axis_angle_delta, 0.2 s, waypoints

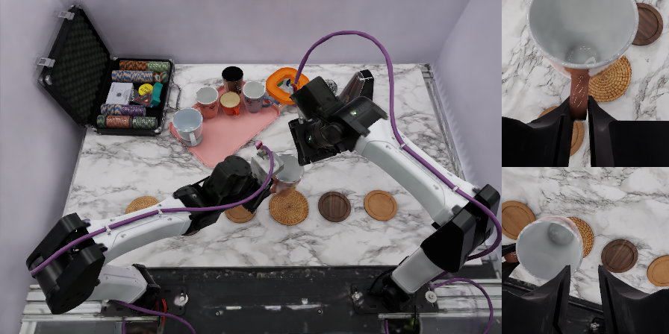R 283 -89 205, 42 19 -89, 35 -94 -3, 30. L 239 7 124, 52 -68 -51, -80 -60 0, 15. Camera -165 47 947, 49 -1 -87, -1 -100 0

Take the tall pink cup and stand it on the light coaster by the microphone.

right position: -0.1 0.4 0.6; rotation: 0.77 -0.32 0.55 1.9; gripper: 3.0
left position: -0.1 -0.4 0.1; rotation: -0.61 0.22 -0.76 1.0; gripper: 0.0
